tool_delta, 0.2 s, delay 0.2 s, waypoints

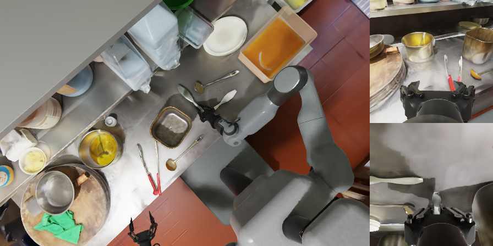R 66 1291 190, -50 67 55, -73 1 -68, 15. L -207 1149 -349, -28 58 76, 94 0 34, 89. Camera 1319, 0 100 7, 100 0 0

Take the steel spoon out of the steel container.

R506499508501500502485
